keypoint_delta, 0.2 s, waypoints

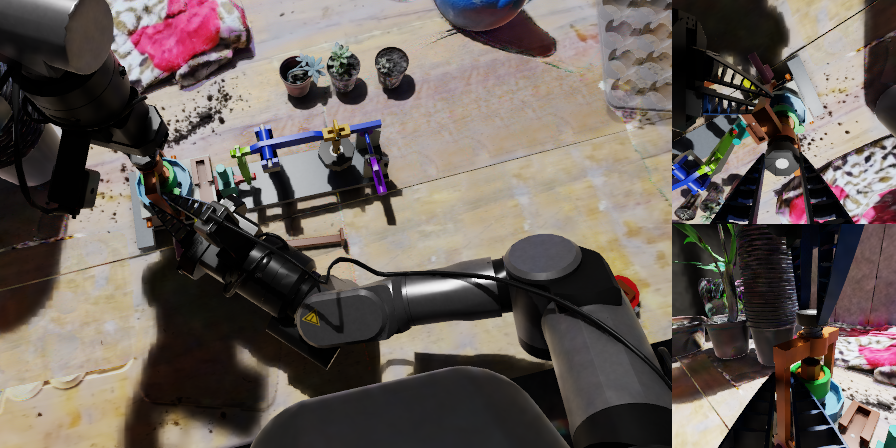R -238 720 264, -85 0 53, 53 0 85, 14. L -253 655 312, 1 100 0, -97 1 25, 32. Camera 841, 0 95 31, 100 0 0

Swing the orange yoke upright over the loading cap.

R499500499509501512494501489 L499503499533500492472500508
